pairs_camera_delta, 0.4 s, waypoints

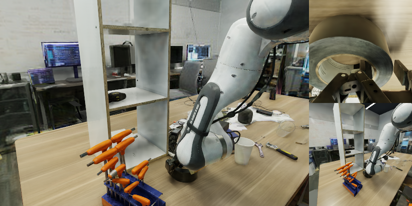R 88 289 806, -23 78 59, -82 17 -54, 50. Camera 543, 0 -96 -29

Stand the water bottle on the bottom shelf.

position x=+35 y=-62 z=-43 rotation rx=+1.6 ry=+2.4 rz=+1.9 grip=+1
